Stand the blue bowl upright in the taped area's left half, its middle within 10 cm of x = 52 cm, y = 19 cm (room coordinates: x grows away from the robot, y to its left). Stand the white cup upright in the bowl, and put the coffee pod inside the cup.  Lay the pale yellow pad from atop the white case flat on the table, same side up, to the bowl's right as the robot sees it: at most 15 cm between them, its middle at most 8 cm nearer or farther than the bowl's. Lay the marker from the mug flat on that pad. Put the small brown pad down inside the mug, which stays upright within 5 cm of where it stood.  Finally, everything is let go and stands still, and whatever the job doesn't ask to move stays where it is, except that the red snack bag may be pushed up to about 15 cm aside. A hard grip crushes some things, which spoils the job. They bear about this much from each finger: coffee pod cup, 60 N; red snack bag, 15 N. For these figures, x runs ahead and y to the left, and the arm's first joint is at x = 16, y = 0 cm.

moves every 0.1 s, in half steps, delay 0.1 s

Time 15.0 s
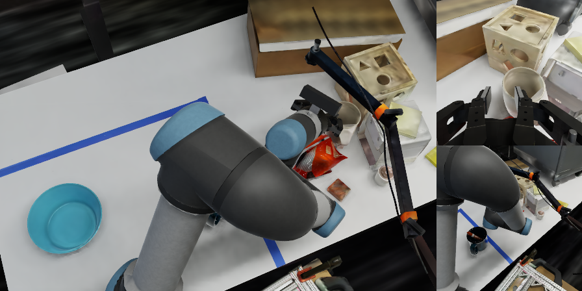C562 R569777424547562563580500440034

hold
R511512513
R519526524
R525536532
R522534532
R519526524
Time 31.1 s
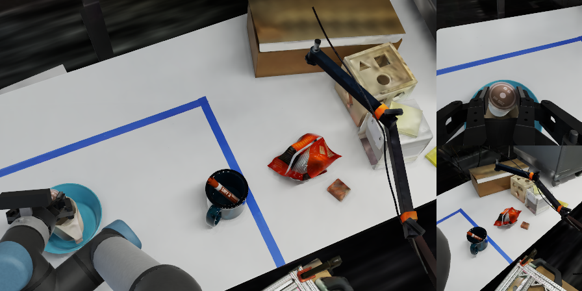C562 R408766360493569572600500509037

hold
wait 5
R500520500
R500538500
R500552500
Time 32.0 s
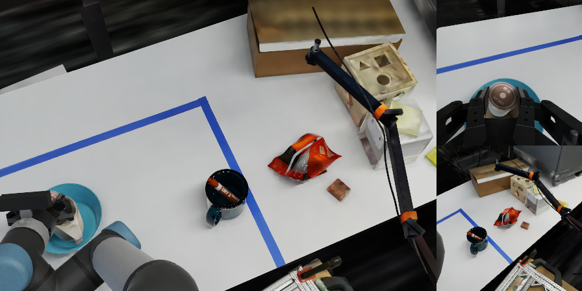C562 R408770360493569572600500509037

R502552499
R502548499
R500542500
R500532500
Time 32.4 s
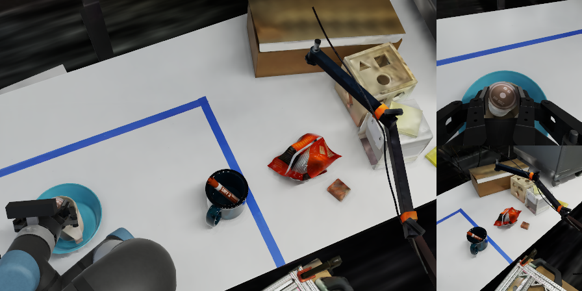C562 R408778360493569572600500509037

R500526500
R502514499
R500508500
R500500500500500500514
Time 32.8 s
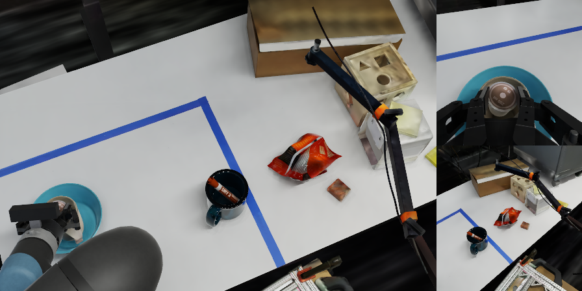C562 R408782360493569572600500509037

R500496500500500500507
R501496502500500500507
hold
hold
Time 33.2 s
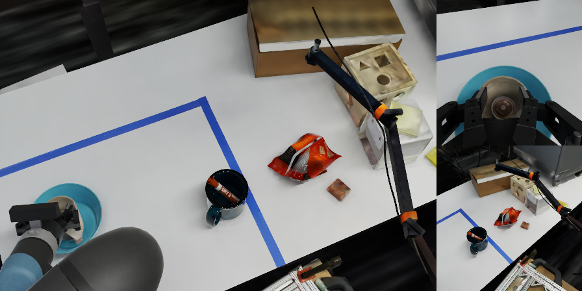C562 R408781360494569572600500509044

hold
hold
R501476502
R501454502
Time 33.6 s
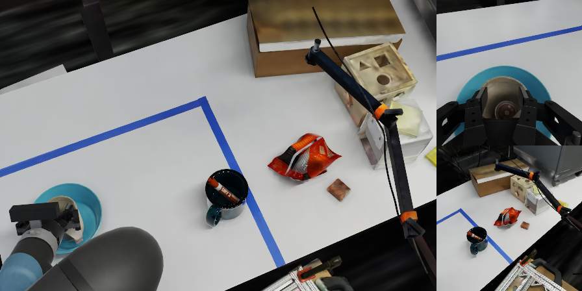C562 R408781360494569572600500509044

R524434508496502500500
R545432516490504498500
R586428529485506496500
R609428536481506494500
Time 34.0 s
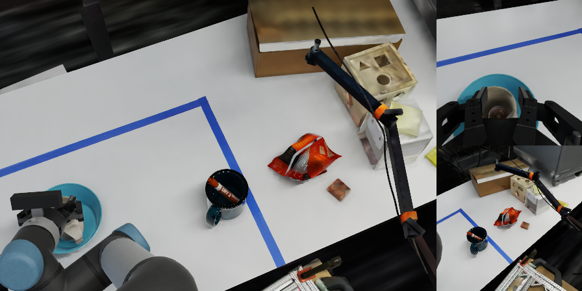C562 R416769362496573568600499507044

R633430540479508493506
R637432540477508494506
R641434538479508494509
R640436536479508494500
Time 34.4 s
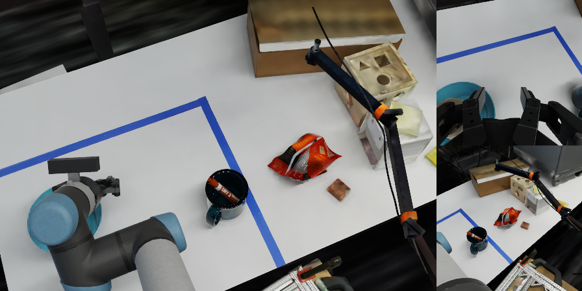C562 R441757369503582557600495503050

R638438533482508495506
R638440533480508496500
R637442529483508497506
R636442527483508497500
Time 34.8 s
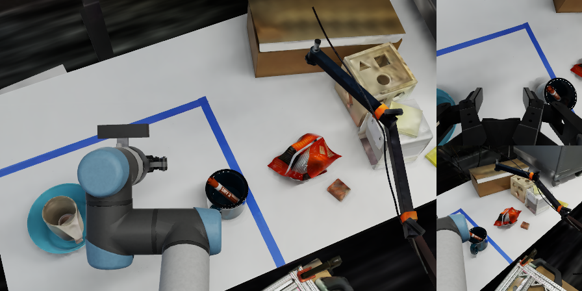C562 R463748374507588547600492499056

R638442524486506498506
R643442524484506499500
R646442522484506499506
R646444522485508501500
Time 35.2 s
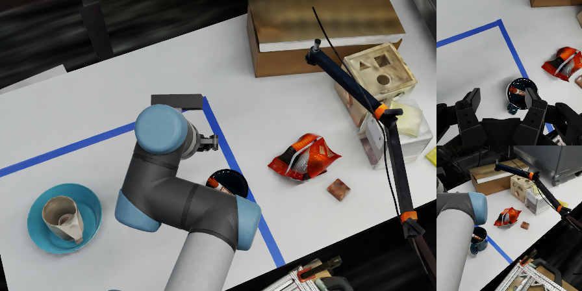C562 R489738378510592537599491496063

R647444519487506502506
R647446518487506502500
R648448517487506502505
R648450517488508503500
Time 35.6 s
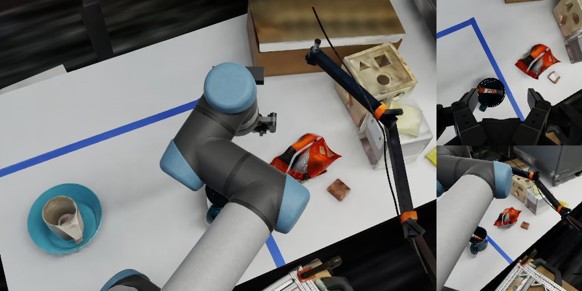C562 R516728382511595528599491492069

R651452518489506505506
R648452517489506505500
R651456518487506506507
R651458518488508508500
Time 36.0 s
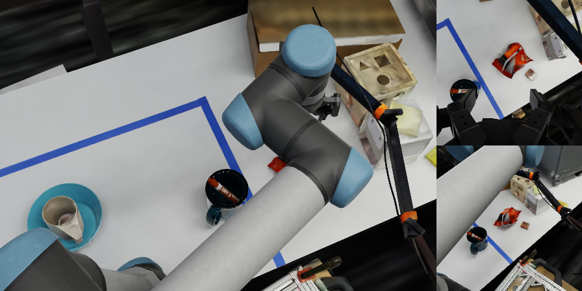C562 R543719385509597521599493489075

R654464523488508508506
R652470524490508507500
R652484533488508508506
R652496537489510510500
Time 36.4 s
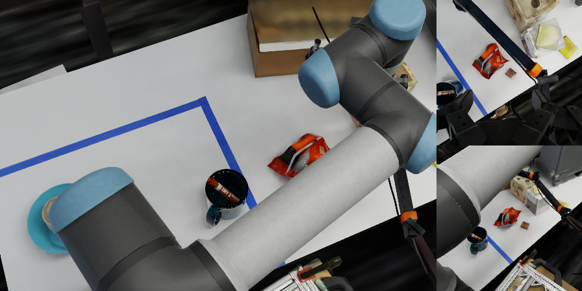C562 R574712390504599513599498483082

R641524551487512511500
R633544558485514510500
R611576568482516509500
R597594571482516509500
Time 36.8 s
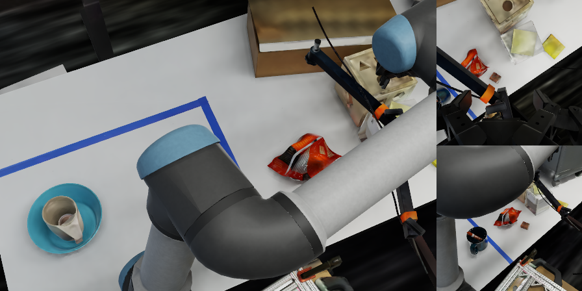C562 R596717398499600505597502476085

R574618570483514506500
R561628566485512505500
R542632555486512503500
R534626546486510503500
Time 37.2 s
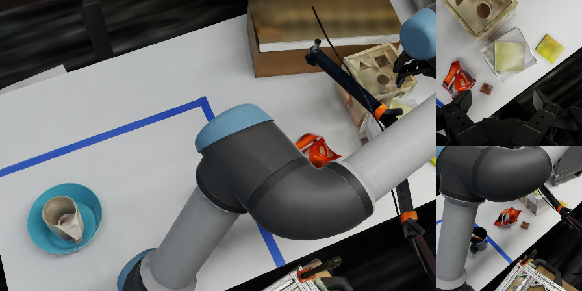C562 R611741412495600493594503467085

R520608532488506499500
R514594524491504500500
R506566513
R503550505
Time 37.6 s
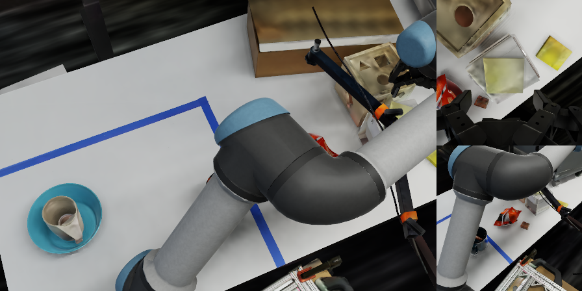C562 R614757416495599488593500463085

R499526503
R498514501
R498506501
R500504500
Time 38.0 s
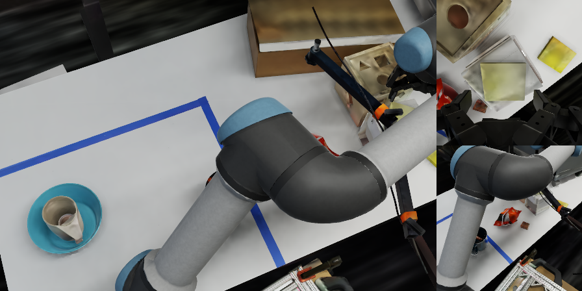C562 R614761416495599488593500463085

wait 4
R499522498500496500500
R500540496500492500500
R498556492500492500500
R498556492
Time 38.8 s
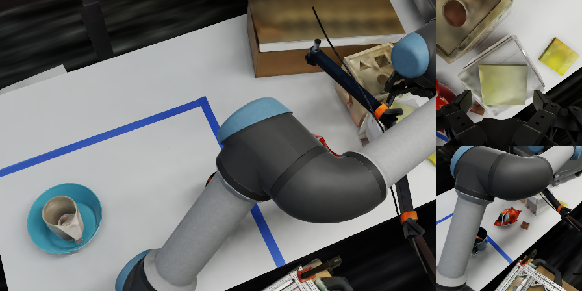C562 R614766416495599487594500466085

R498546492
R499534494
R500518496
R501510497
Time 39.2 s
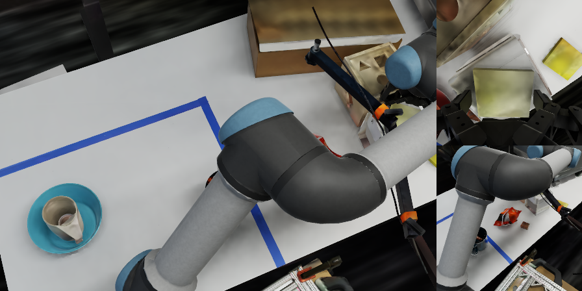C562 R613774415495599487594500467085

R501502497500500500460
R501500497500500500460
R501498497500500500460
R501498497500500500460
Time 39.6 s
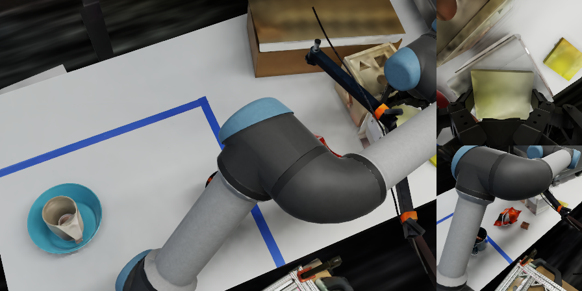C562 R613774415495599487594500467075

R501498497500500500460
R501498497500500500460
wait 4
R501474497
R501452497
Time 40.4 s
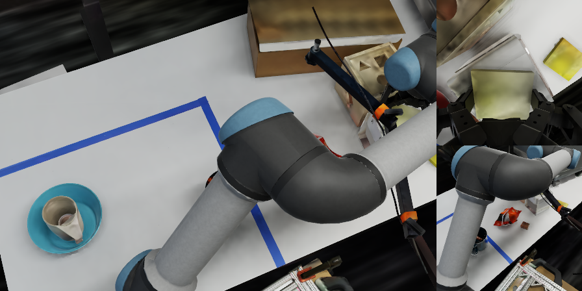C562 R613774415495599487594500467075

R501406497
R498378496503502501490
R495346494506504504490
R491338491509506505490
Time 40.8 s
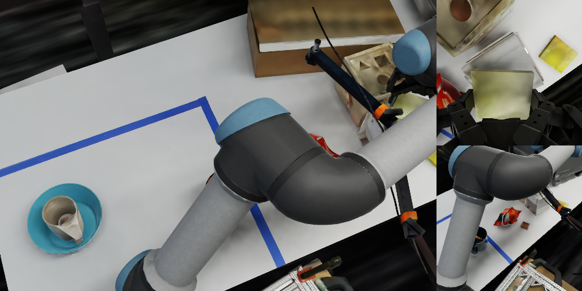C562 R612755415493599488594502466075

R484332481511506504490
R479336475511506504490
R463344460511506504490
R452350452512508505490
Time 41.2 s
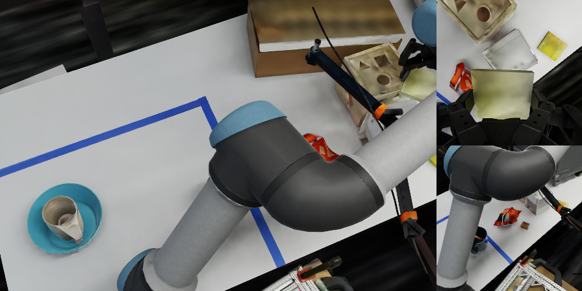C562 R609730411490599493593507463075

R430378438511508504490
R421402434509510505490
R396440424506512504490
R382460417507514505490
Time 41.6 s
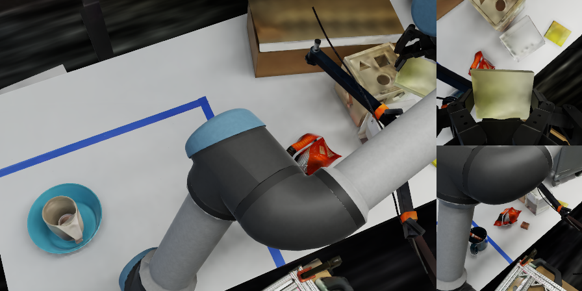C562 R596710401486599499590512459075

R365494419504514503490
R362510427503516501490
R357536445498518501490
R355546457497520499490
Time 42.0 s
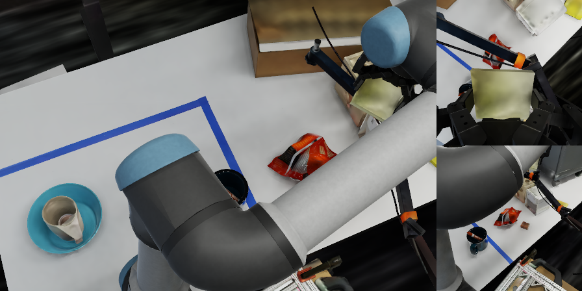C562 R569711386484599503585515450075

R355558473495518498490
R356564479495520498490
R360570486493520499490
R361574488493520499490
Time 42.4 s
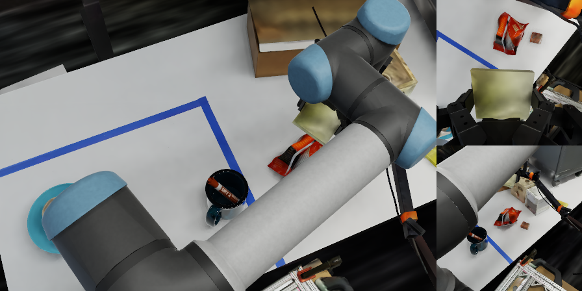C562 R543723382485599501578512439075

R363578489492520497490
R363580489494520496490
R365582488494520496490
R365582488495520498490
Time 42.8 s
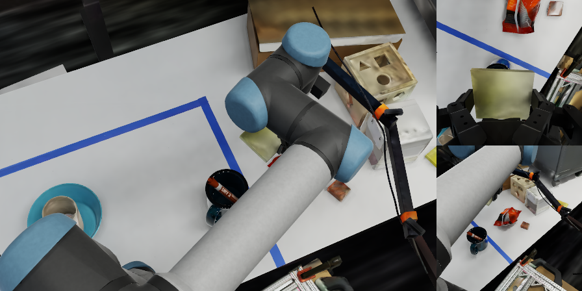C562 R518739380486599498570508429075

R368584489495520498490
R366586490495520498490
R368588489495520498490
R368588489495520498490
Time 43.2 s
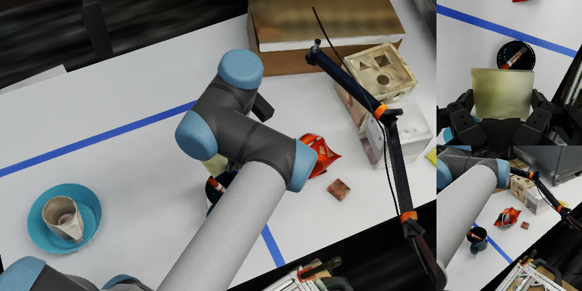C562 R494755378487599495560504420075

R370588488497520499490
R370590488497520499490
R370592485497520499490
R370594485497520499490
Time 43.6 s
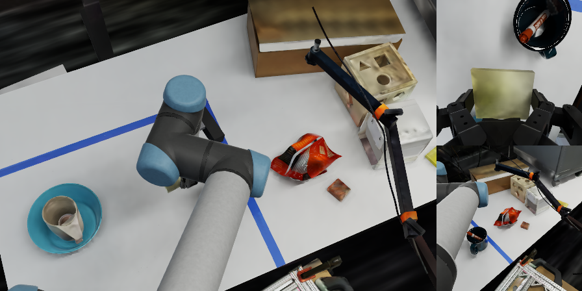C562 R470771376487599495550502413075

R372596484497520499490
R377598484497520499490
R398594487497516499490
R416592488498512501490
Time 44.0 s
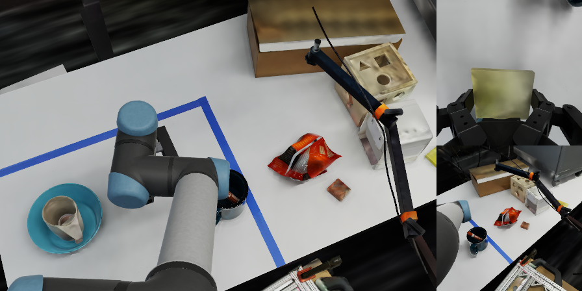C562 R448789373488599495539500408075

R452582492498508501490
R475578494
R496562497
R498554496
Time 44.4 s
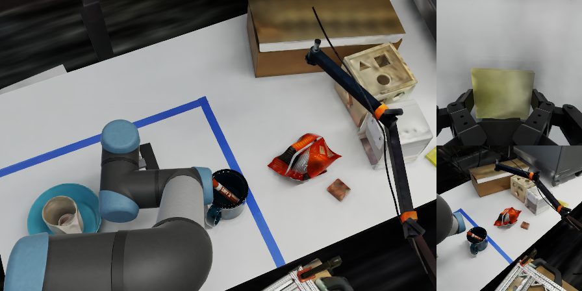C562 R441803373487599495535500406075

R499538498
R499530498
R499514498
R499506498
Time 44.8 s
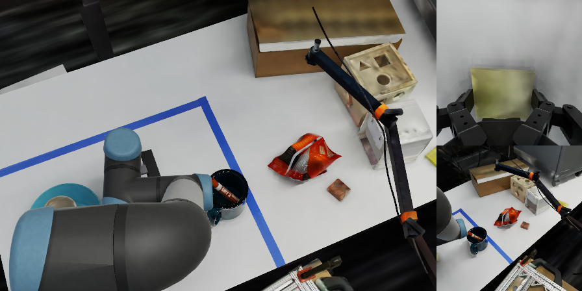C562 R441809373487599495535500406075

R499500498500500500514
R499500498500500500510
R499500498500500500510
R500498500500500500506
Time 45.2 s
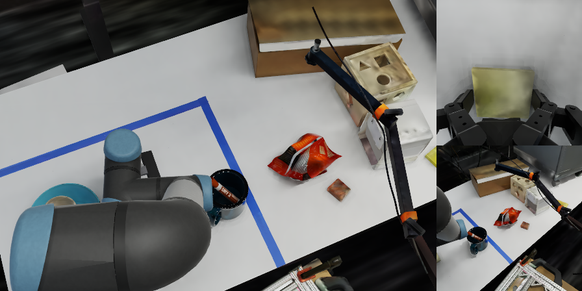C562 R441809372487599495535500406085

hold
hold
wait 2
R500476500
R500452500
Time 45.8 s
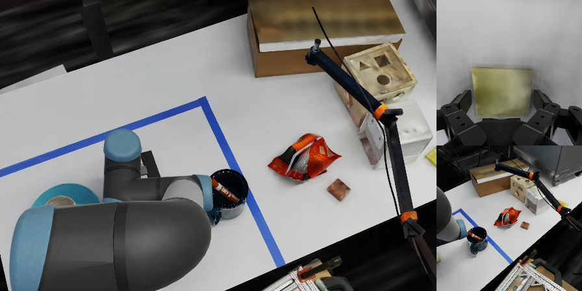C562 R441809372487599495535499406085

R516428501501506502500
R530422503501510502500
R570422506502522504487
R597424506503532505487
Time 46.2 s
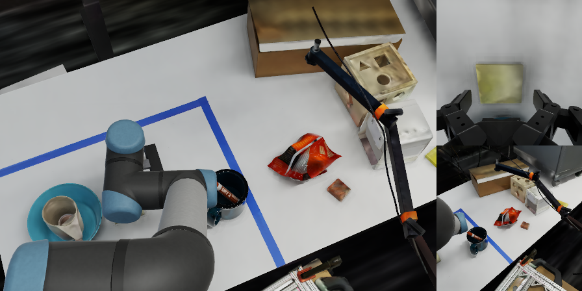C562 R446795372486599495530500405084

R630428506502542508474
R640432503500546509485
R649438501500548509473
R649440501501550511486
